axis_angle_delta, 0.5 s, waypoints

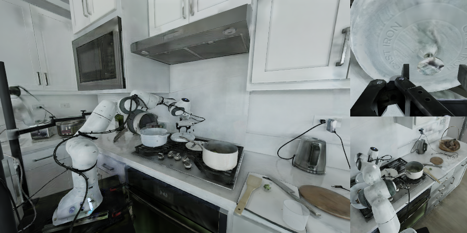R 781 152 113, 21 38 -90, -87 49 0, 62. Camera 61 -819 459, 54 83 -16, 84 -55 -1

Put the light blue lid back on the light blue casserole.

position: 0.7 1.4 -3.2; rotation: -0.82 0.22 -0.52 0.4; gripper: 6.2
